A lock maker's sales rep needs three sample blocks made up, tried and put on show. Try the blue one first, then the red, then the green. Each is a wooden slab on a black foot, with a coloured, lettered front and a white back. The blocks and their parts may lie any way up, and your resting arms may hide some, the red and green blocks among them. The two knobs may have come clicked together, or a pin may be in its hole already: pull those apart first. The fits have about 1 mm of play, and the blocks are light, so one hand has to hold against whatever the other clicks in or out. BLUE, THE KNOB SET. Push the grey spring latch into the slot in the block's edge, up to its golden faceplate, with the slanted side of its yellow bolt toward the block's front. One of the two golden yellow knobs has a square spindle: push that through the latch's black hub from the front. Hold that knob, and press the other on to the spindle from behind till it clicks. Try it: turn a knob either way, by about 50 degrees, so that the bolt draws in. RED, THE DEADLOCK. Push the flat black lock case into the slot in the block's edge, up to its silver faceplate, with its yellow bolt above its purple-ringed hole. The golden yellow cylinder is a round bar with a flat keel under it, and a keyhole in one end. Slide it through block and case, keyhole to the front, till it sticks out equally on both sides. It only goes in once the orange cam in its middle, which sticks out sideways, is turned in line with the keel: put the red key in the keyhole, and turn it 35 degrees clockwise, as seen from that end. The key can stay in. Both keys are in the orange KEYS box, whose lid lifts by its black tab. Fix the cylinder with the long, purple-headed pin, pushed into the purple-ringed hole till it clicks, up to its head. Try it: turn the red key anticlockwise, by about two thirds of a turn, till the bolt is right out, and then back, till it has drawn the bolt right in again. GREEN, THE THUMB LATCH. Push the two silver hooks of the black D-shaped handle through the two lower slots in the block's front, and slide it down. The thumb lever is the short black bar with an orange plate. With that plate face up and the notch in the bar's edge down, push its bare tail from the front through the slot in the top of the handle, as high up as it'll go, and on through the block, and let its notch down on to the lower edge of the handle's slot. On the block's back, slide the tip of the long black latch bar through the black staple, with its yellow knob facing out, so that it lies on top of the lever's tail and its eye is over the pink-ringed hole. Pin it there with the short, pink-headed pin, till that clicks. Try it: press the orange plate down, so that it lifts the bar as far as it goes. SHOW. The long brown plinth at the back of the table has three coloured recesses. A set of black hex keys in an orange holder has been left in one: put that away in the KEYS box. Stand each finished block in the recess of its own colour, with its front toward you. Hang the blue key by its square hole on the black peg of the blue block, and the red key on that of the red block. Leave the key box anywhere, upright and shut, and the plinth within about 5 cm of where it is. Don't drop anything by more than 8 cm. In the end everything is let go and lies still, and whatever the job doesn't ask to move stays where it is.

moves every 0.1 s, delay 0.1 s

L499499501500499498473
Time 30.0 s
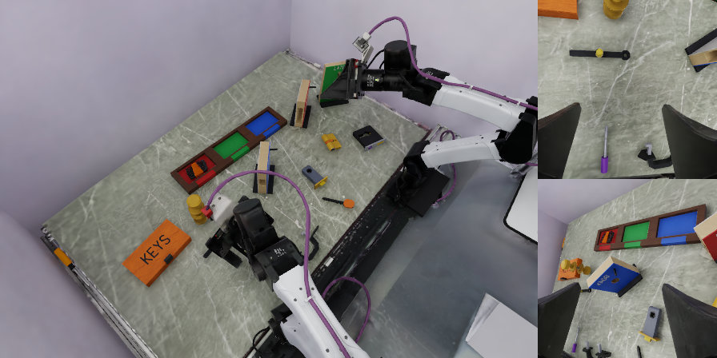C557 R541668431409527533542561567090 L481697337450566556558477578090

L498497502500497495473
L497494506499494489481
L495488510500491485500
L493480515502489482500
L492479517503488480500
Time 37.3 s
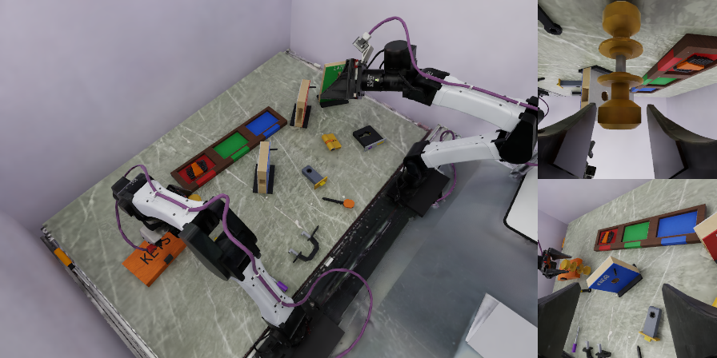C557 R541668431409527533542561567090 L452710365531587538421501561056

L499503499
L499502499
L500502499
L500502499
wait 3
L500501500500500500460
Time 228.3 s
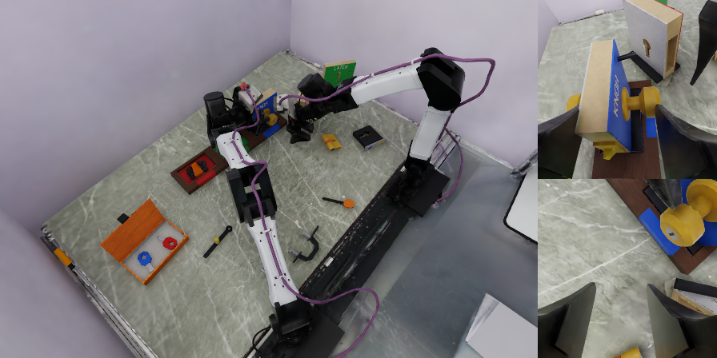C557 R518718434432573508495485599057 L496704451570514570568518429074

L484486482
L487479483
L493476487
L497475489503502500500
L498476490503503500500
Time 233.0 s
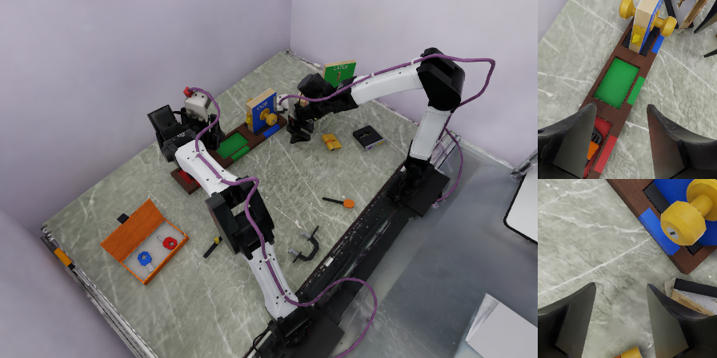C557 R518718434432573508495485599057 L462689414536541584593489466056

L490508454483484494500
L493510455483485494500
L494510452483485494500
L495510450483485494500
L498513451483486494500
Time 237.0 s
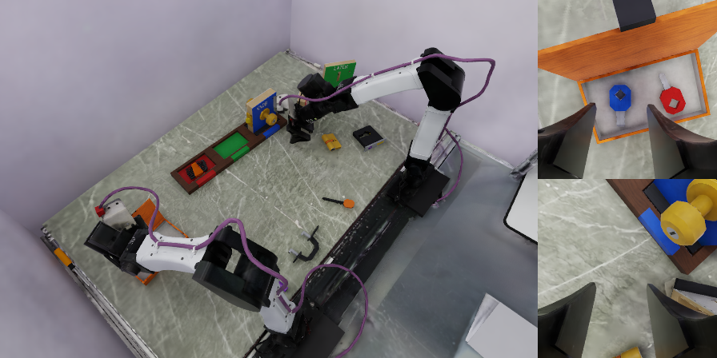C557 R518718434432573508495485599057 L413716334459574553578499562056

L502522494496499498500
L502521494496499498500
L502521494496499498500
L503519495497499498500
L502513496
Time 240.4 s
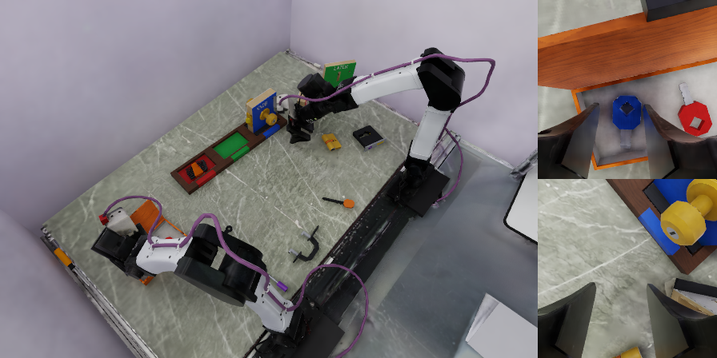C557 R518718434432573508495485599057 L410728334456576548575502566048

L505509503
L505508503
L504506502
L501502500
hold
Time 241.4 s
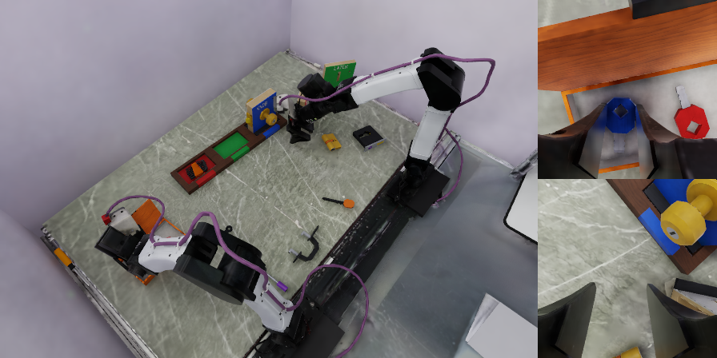C557 R518718434432573508495485599057 L411730335457576548575501567032

L501501499499500500469
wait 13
R504495501498501501500 L501497500
R507489502497503502500 L501494500
R515476503493507504500 L501481500
R523463504490511506500 L500469500
R530453503487514508500 L498452500
R535450500485516508500 L492435503
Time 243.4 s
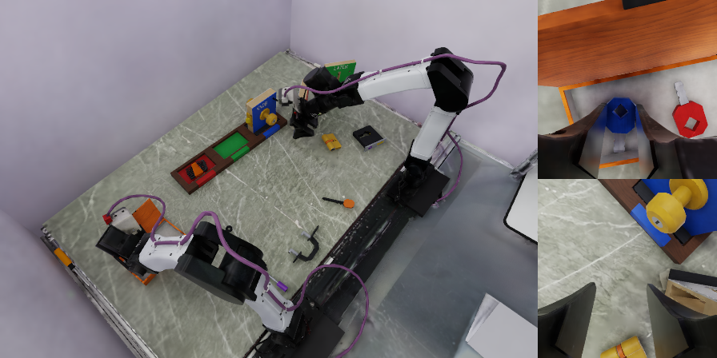C557 R521711436429570510503489599057 L412730335458579546574501567032

R539459499483516507500 L487419505503501504490
R530479496486511503500 L488430505504501505490
R530486498486511502500 L492429504504501505490
R527499506488510500500 L497434502503501503490
R529502515490511500500 L499430502503501503490
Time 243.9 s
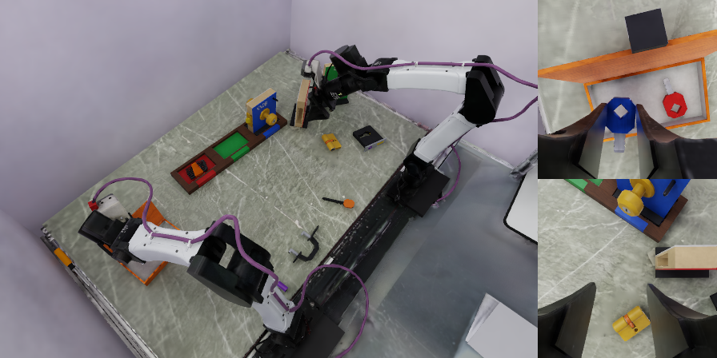C557 R532696439424563515521502598057 L410713335459580544574500567032

R527503522493511500500 L498427503504501505490
R525506525495510500500 L499433510504503508490
R524509527497509500500 L499440516503505509490
R524511528498508500500 L498447521503506511490
R523511528499508500500 L493455531503508514490
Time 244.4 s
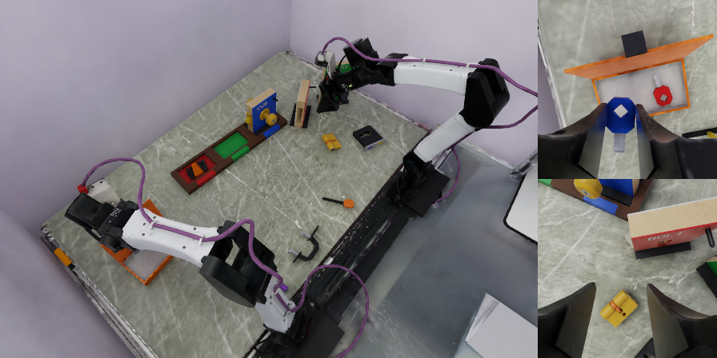C557 R542698450427564524537508593057 L411698337459580545576502565032

R520509528501506501500 L489461538503510517490
R518509527502505501500 L485465543503511519490
R514509522502503501500 L481466549504511522490
R509509516501502500500 L478468551505511523490
R506507512 L477471553506510523490
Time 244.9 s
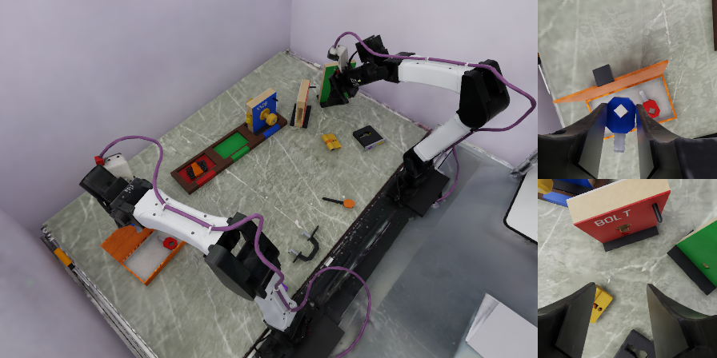C557 R551700460430564532548507588057 L413694351457576549583511555032

R503506507 L478472539506507519490
R501505505 L480470540507507519490
R498504502 L481467543507507520490
R498504501 L483466551508508521490
R498504501 L486468544507507518490
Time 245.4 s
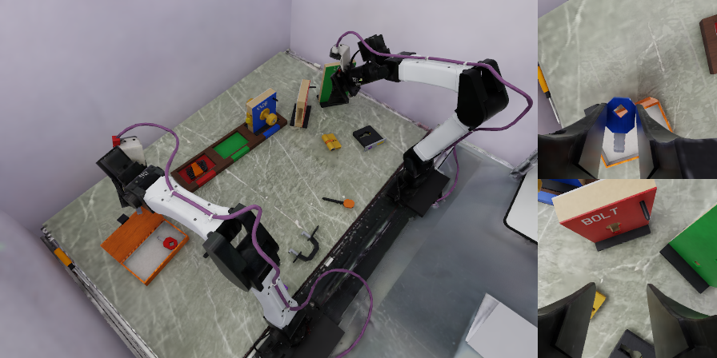C557 R553701462431564534549507587057 L412693365452570554586523546032

R498504501 L488467544508507518490
R499504501 L488463543509507519490
R499502501 L489461550510508521490
L489464542510507518490
L493463545510507518490
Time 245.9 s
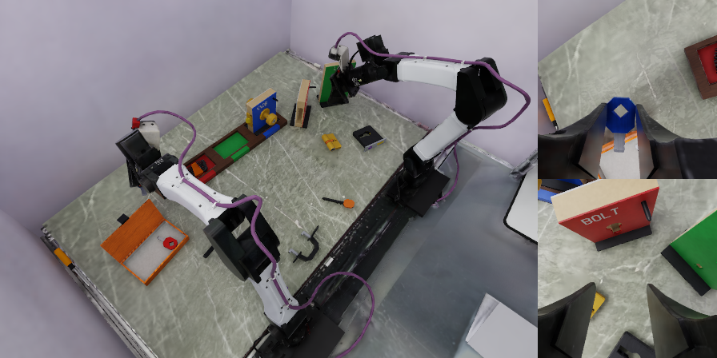C557 R552702463430564532547507588057 L414693379450563560586534537032

L494461545511506518490
L496460550511507519490
L495462542511506516490
L498460543511506517490
L500458542512505517490
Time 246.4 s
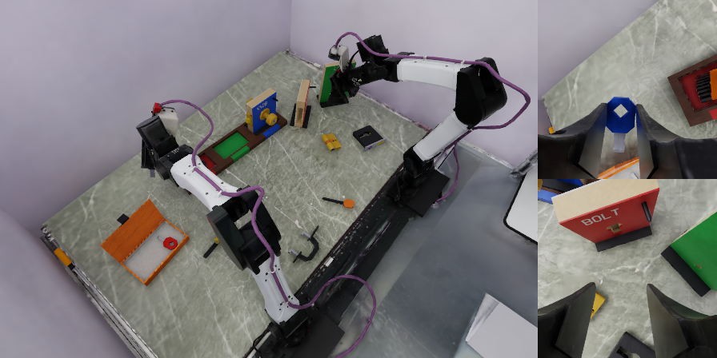C557 R552702463430564532547507588057 L419692393450556566586542530032

L503456548513506518490
L501459541512505515490
L504459542513506515490
L505457540514505516490
L509454545515506517490
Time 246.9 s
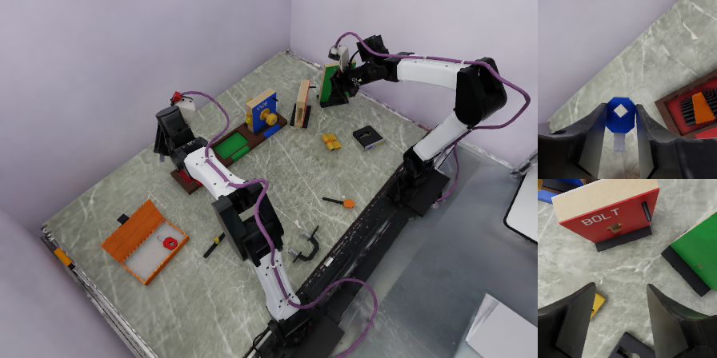C557 R552702463430564532547507588057 L425690406449548572583550525032

L505457537514504515490
L510459538513505514490
L510458537514504514490
L514456541515505515490
L510457535514504513490
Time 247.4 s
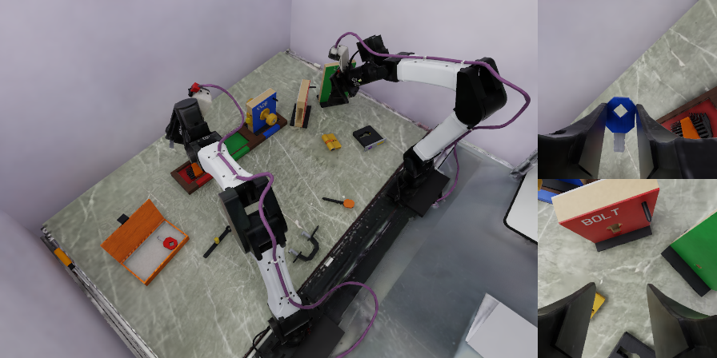C557 R552702463430564532547507588057 L432687417450539577579557522032

L514456535515505513490
L515453535516504513490
L518450538518504514490
L514454532516503511490
L518454531516504511490
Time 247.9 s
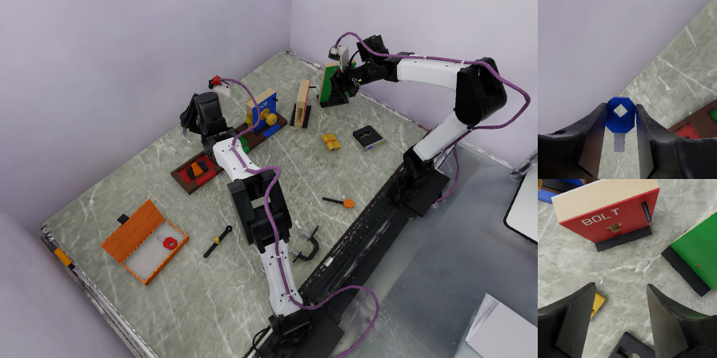C557 R552702463430564532547507588057 L443685428453530583575563520032

L518453530517504511490
L523450533518504512490
L517453527517503510490
L522454527517503510490
L523453526518503510490
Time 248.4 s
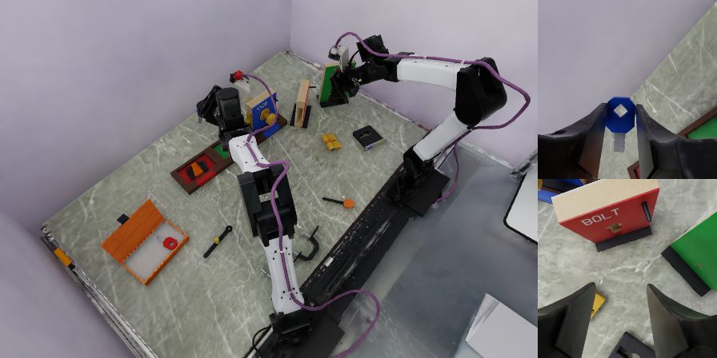C557 R552702463430564532547507588057 L454683437456522587571567519032

L527451528519503510490
L520455523517503509490
L523455522517503508490
L524452520518503508490
L530450522519503508490
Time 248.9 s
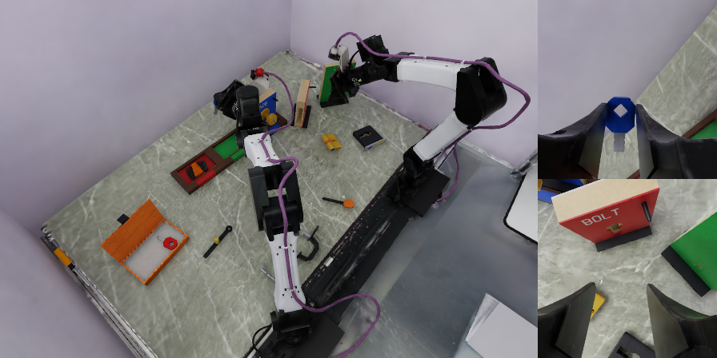C557 R552702463430564532547507588057 L466681444460513591568571520032

L523453518518503507490
L527454518518503507490
L528454516519503506490
L533453516520503506490
L524456514518502505490
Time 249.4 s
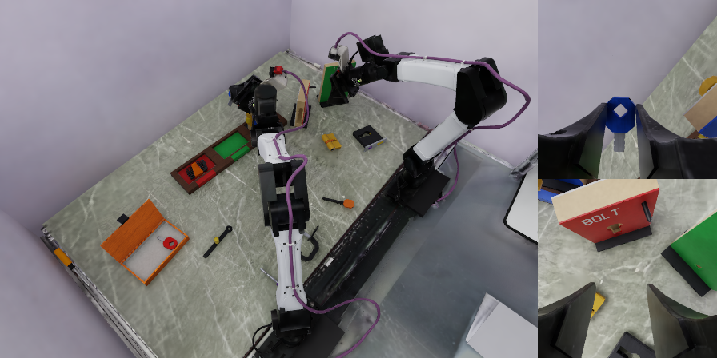C557 R552702463430564532547507588057 L479678449464503593565573523032

L529456512518502505490
L529454511519502505490
L534452510520502505490
L526455509518502504490
L529455507518503503490
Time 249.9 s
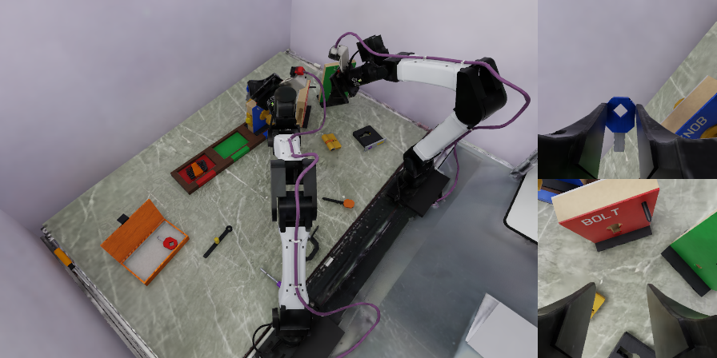C557 R552702463430564532547507588057 L493676453468495595563574525032

L530455506519502502490
L535454505520502502490
L526457504519502502490
L530465504518503502490
L529470503518502501490
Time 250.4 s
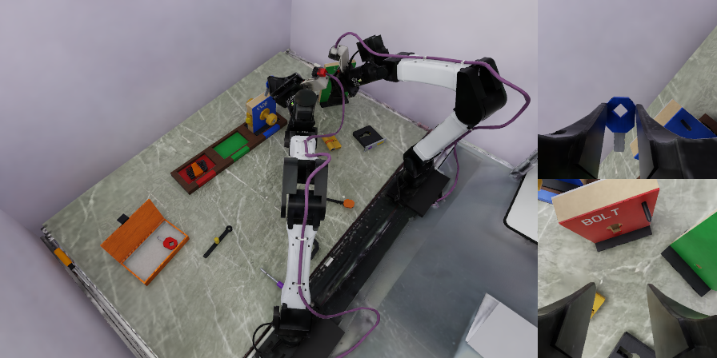C557 R552702463430564532547507588057 L508674454473486595562573528032

L523472502517501501490
L516486503516500500490
L510495504515501500490
L502494503515500499490
L497502502513500499490
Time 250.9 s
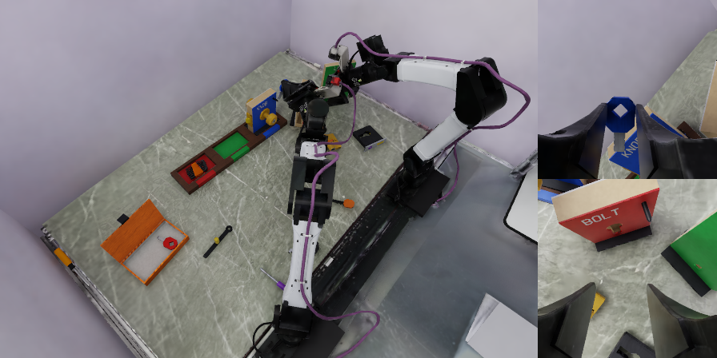C557 R552702463430564532547507588057 L517680456476480595562572531032

L496505501512500499490
L497496500512500499490
L497502499510500500490
L497505499509500500490
L497503498509500500490
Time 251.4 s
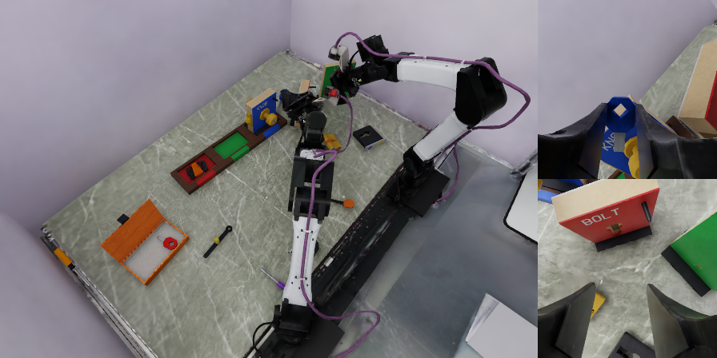C557 R552702463430564532547507588057 L517690456475477594562571533032

L497504498509500500490
L497501498509500500490
L497496498509500500490
L497493498509500499490
L497491498509500499490
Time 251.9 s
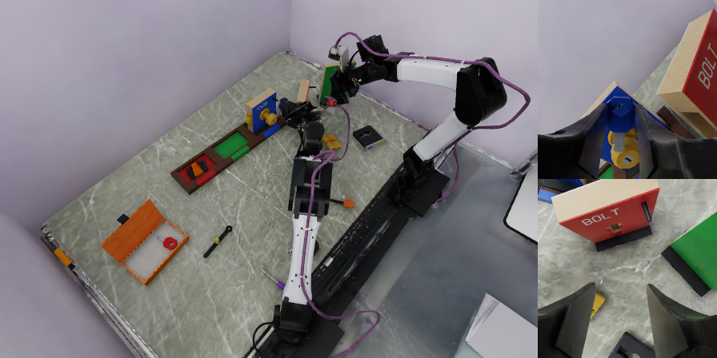C557 R552702463430564532547507588057 L517698455475477594561571534032

L498489499509501499490
L498490499508501500490
L498491499507501500490
L498492499507501500490
L498491499507501500490
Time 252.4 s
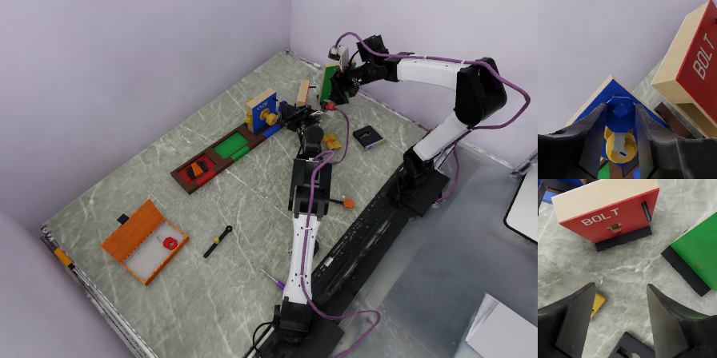C557 R552702463430564532547507588057 L516701455475476594561571535032

L498489500507501500490
L498487500507500500490
L498484501508500500490
L498483501508501500490
L498483501508501500490
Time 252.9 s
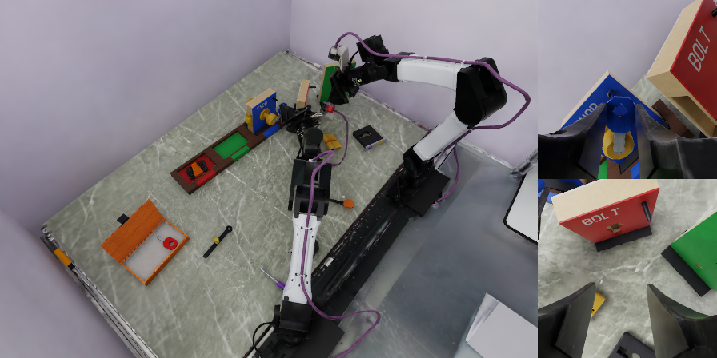C557 R552702463430564532547507588057 L516702454475476594561571535032

L498483501507501499490
L498484502506501500490
L499487502504501500490
L500489503
L501494502
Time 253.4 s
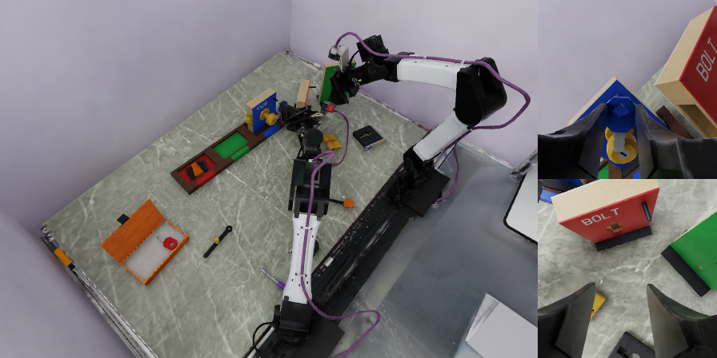C557 R552702463430564532547507588057 L516699454475471592562568539032

L500498502
hold
hold
hold
hold
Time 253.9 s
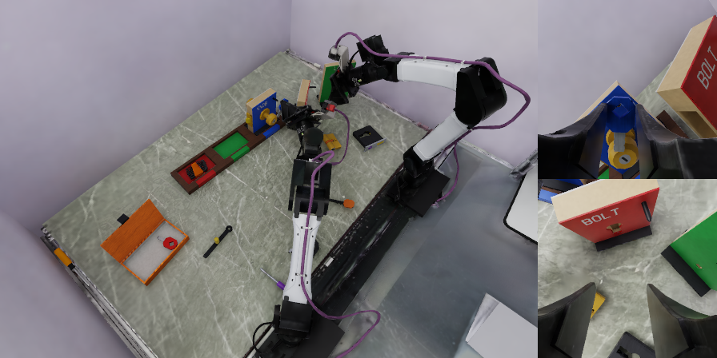C557 R552702463430564532547507588057 L517698454476469592562568539032

hold
L495501501
L493502503499498500490
L492502503
L492502504
L492507504498499501490
L493510505498499501490
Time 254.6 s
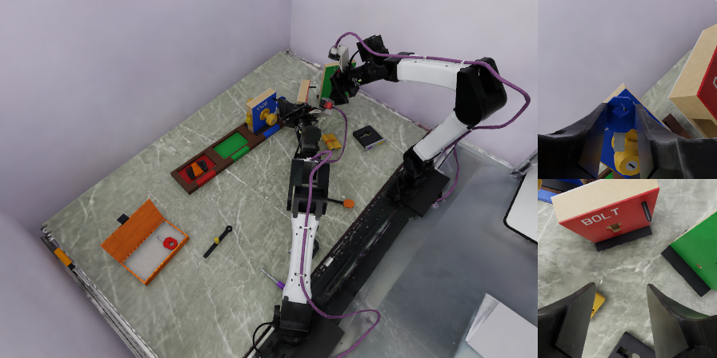C557 R552702463430564532547507588057 L514696455475468591562567541032

L495511504497499502490
L496511504497499501490
L499509502497500501490
L500507502
L500508501
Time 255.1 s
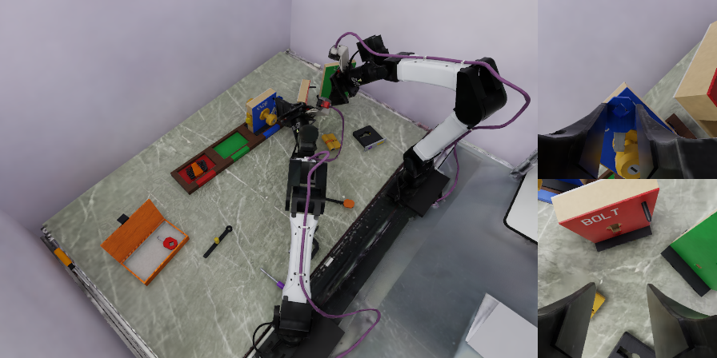C557 R552702463430564532547507588057 L512697457474468591561568541032

L500507501
L500507501
L500507501
L500507500
L500507500
L500506500
L500506500
L500506500
L500505500
L500505500
